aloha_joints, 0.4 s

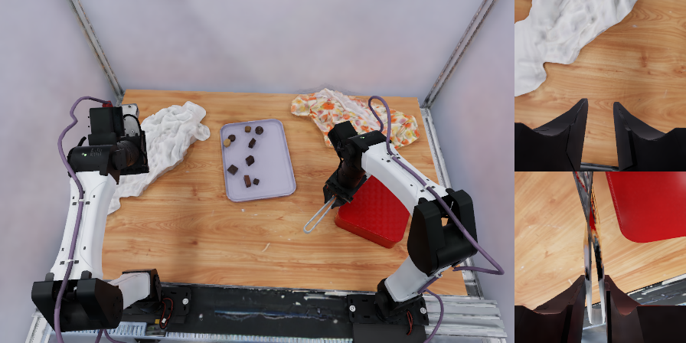R joints 21 94 73 -65 0 63, 259 -168 115, 6 3 -100, -65 -76 -6, 17. L joints 5 67 71 -53 -1 -1, 287 334 239, 64 7 -77, 12 -99 0, 23. Camera -168 14 976, 51 3 -86, 4 -100 -1
[0.090, 1.176, 1.235, -0.933, -0.014, -0.016, 0.27, 0.374, 1.647, 1.273, -1.126, 0.003, 1.091, 0.19]

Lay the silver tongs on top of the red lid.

[0.090, 1.176, 1.235, -0.933, -0.014, -0.016, 0.26, 0.188, 1.609, 1.286, -1.188, -0.013, 1.065, 0.00]
